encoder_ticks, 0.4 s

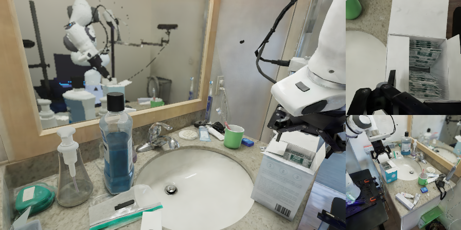R joints 14 -36 9 -164 -31 119 -60, 314 2 183, 11 -52 -85, -99 -14 -5, 88. Camera 285 466 366, 66 -67 -34, -70 -71 6
2204,1634,2146,177,1696,3406,1361,88

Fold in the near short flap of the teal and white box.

2177,1722,2145,221,1670,3435,1379,88
